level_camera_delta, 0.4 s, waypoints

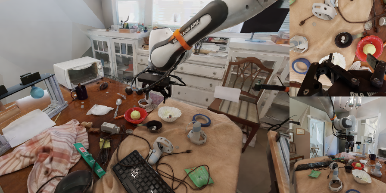R 58 404 613, -1 100 0, -93 -1 37, 88. Camera 616, 0 52 85, 100 0 0

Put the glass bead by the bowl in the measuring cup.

R499501501500500499499
